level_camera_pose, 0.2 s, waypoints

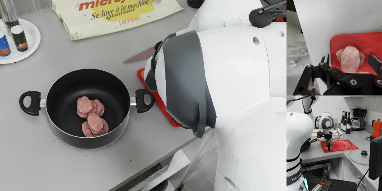R 215 844 540, 1 100 -2, -43 3 90, 87. Camera 857, 9 81 57, 99 -10 0
R554711385501600498457503590087

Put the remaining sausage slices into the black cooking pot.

R553712386500600499457501590088
